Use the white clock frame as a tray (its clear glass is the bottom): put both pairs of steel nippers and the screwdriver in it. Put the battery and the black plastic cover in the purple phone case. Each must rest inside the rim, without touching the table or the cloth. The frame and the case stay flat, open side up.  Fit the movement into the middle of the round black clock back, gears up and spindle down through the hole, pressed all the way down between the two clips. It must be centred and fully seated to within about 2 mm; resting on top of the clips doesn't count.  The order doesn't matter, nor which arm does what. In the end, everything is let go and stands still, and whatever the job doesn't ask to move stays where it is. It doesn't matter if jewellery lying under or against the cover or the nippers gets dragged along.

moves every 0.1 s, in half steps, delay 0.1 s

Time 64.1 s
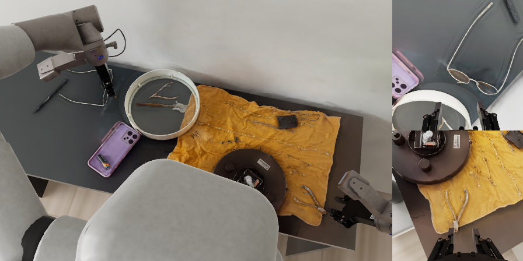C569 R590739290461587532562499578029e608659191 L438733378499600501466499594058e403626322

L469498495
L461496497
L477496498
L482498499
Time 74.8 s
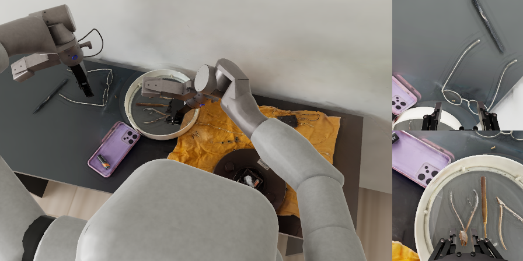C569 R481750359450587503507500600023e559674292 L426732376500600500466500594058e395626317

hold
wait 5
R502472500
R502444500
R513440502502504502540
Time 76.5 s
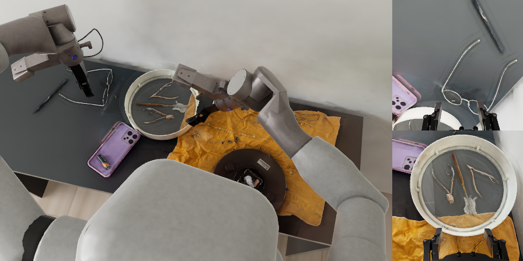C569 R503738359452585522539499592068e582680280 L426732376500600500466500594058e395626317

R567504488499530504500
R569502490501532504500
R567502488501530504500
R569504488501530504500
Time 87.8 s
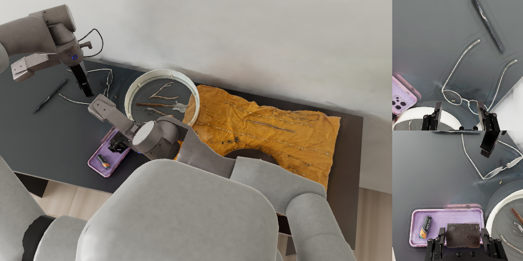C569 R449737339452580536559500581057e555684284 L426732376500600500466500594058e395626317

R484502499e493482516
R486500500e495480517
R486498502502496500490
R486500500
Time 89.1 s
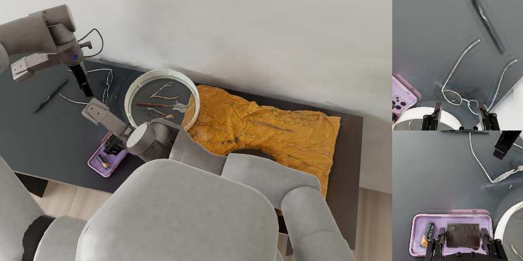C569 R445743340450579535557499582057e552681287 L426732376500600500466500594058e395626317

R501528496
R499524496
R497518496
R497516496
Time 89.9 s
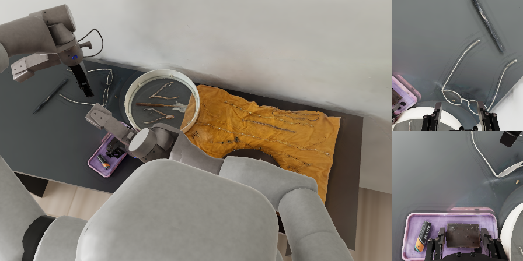C569 R445749340451580535557499582057e550682286 L426732376500600500466500594058e395626317

R497506496
R499504496
R499502496
R499502496
R497502496
R497502496
hold
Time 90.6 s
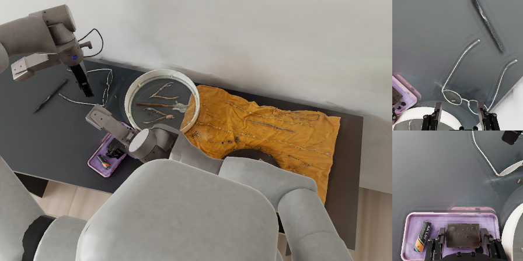C569 R445750339451580535557500582057e550682286 L426732376500600500466500594058e395626317

R500502498500502500514
R500500500500502500509
R500500500500500500507
hold
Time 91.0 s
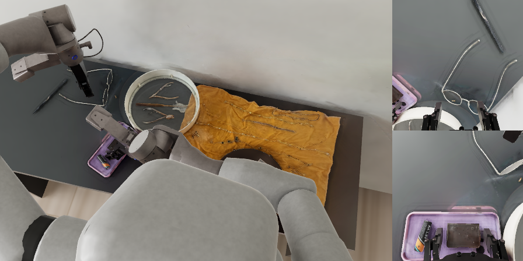C569 R445751339451580535557500582066e550683285 L426732376500600500466500594058e395626317

hold
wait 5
R500472500
R500444500
R496426503500500502505
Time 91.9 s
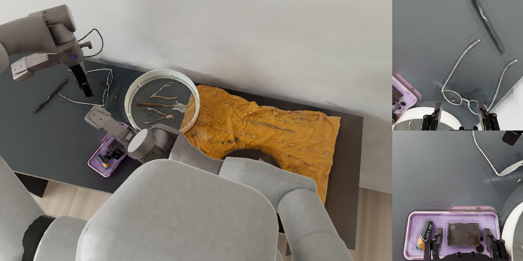C569 R445747339451580534557499582066e550682286 L426732376500600500466500594058e395626317

R501428504500500502505
R500428502
R500428502
R498456502
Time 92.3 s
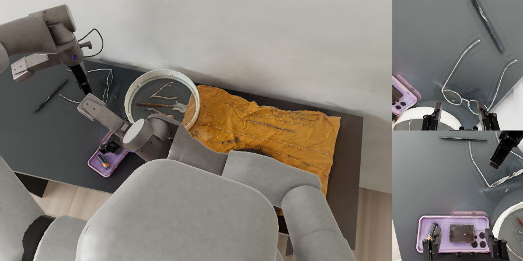C569 R445731339451580534557500582070e552680287 L426732376500600500466500594058e395626317

R498484502
hold
hold
hold
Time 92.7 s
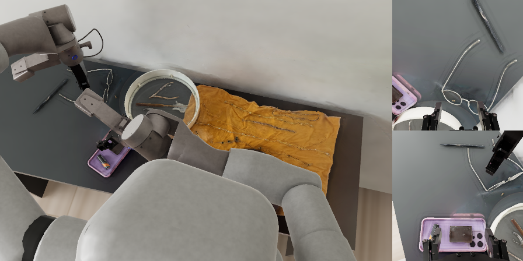C569 R445729339450580535557500582070e552680288 L426732376500600500466500594058e395626317

hold
hold
hold
hold
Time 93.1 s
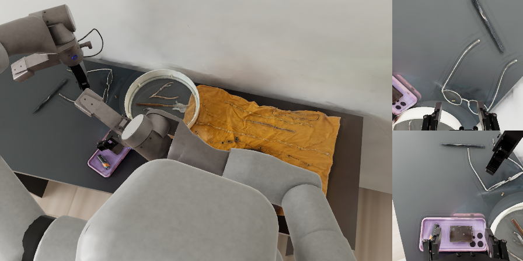C569 R445729339450580535557500582070e552680288 L426732376500600500466500594058e395626317

hold
hold
hold
hold
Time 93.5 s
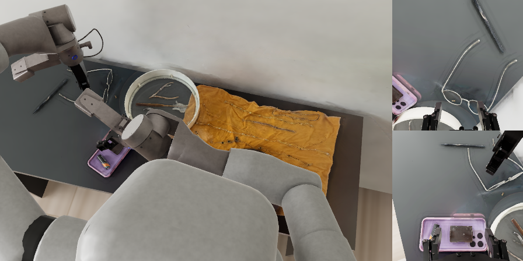C569 R445729339450580535557500582070e552680288 L426732376500600500466500594058e395626317

hold
hold
hold
hold
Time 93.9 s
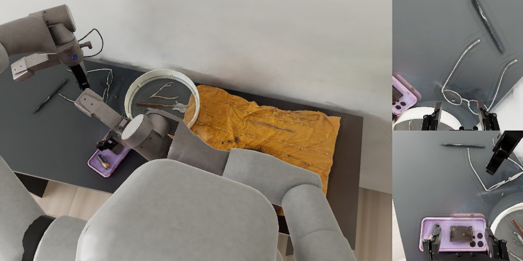C569 R445729339450580535557500582070e552680288 L426732376500600500466500594058e395626317

done
